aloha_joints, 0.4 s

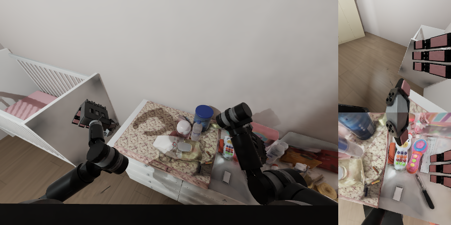R joints 139 -99 -97 -59 -60 119 90, 541 -431 117, 70 -43 -57, -69 -21 -69, 103, tips -34 88 163, 29 196 216, 25 222 191, 26 242 161. L joints 60 97 -34 -92 56 95 -20, 525 384 278, 40 -9 -91, -39 -92 -8, 61, tips -24 -98 158, -22 -160 172, -29 -182 148, -27 -201 120. Torso joints 26. Base. Camera 111 -2 862, 68 -1 -73, 0 -100 1
[1.052, 1.694, -0.586, -1.611, 0.977, 1.653, -0.342, 0.50, -0.024, -0.098, 0.158, -0.022, -0.160, 0.172, -0.029, -0.182, 0.148, -0.027, -0.201, 0.120, 2.419, -1.720, -1.686, -1.037, -1.047, 2.070, 1.575, 0.88, -0.034, 0.088, 0.163, 0.029, 0.196, 0.216, 0.025, 0.222, 0.191, 0.026, 0.242, 0.161, 0.026, 0.000, 0.000, 0.000]

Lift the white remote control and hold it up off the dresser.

[1.052, 1.694, -0.586, -1.611, 0.977, 1.653, -0.342, 0.50, -0.025, -0.098, 0.158, -0.022, -0.160, 0.172, -0.029, -0.182, 0.148, -0.027, -0.201, 0.120, 2.421, -1.720, -1.686, -1.020, -1.041, 2.062, 1.589, 0.88, -0.033, 0.089, 0.162, 0.030, 0.196, 0.216, 0.024, 0.222, 0.191, 0.026, 0.242, 0.161, 0.026, 0.000, 0.000, 0.000]
